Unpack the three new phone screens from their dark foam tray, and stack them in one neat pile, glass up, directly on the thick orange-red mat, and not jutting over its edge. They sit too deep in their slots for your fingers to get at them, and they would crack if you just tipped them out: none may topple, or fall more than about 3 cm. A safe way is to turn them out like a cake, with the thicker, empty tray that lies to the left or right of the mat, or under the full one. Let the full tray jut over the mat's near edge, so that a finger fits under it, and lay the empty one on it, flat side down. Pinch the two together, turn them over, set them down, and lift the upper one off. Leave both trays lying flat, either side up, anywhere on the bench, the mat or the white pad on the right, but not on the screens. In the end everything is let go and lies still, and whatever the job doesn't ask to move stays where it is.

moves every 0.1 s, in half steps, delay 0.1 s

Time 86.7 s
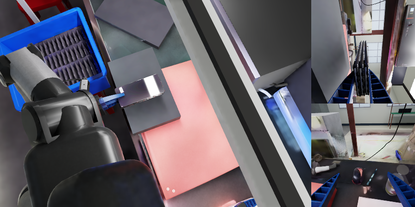C573 R593730230584529547549502413102e478718160 L474744330593502536503400500025e404686336

L614538433486510518490e545534521
L627530403481520520490e555538523
L622512377477528519490e560534523
L602494369481534514490e559530520
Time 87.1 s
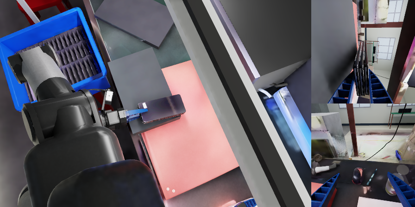C573 R593730230584529547549502413102e478718160 L496752314595520525519402509025e412692340

L575482382484532508490e550522516
L544482421490522504490e532512511
L518490466495510502490e513504505
L504496491
